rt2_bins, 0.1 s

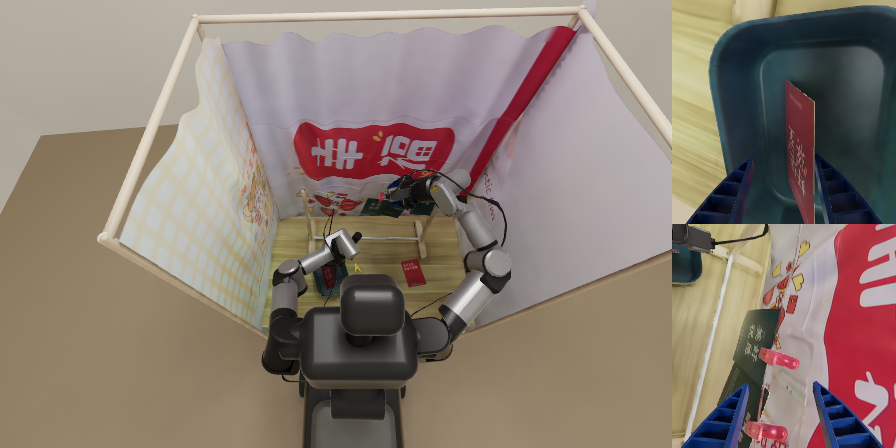R 544 -163 483, 41 50 -77, 82 16 54, 50. L 390 109 92, -1 32 -95, 26 -92 -31, 46. Camera -108 45 1456, 47 1 -88, -1 -100 -2

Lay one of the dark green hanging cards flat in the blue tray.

0 128 128 128 128 128 128 128 131 120 134 128 128 128 139
